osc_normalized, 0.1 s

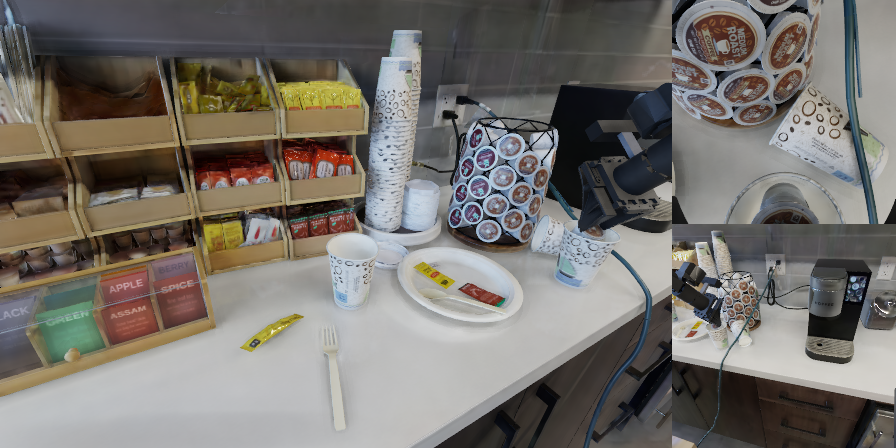R 448 -132 125, 61 -17 -78, -28 -96 0, 42. Camera 180 538 400, 79 -40 -46, -44 -90 2

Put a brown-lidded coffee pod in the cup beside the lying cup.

[0.003, 0.002, 0.002, 0.000, 0.000, 0.000, -0.02]
